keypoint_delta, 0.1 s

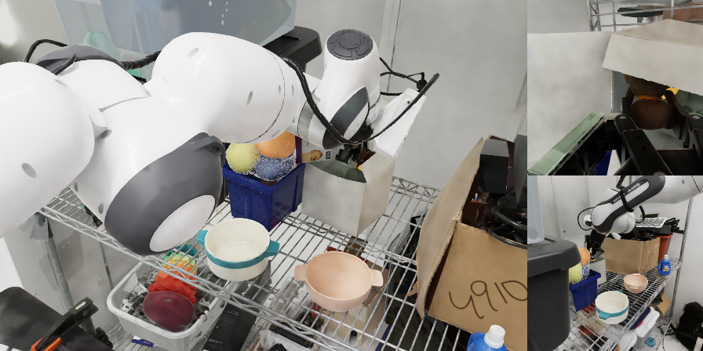R 200 520 871, 21 84 49, -50 53 -69, 39. Camera 672, 0 55 83, 100 0 0

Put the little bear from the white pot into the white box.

R502512506496515474534476527
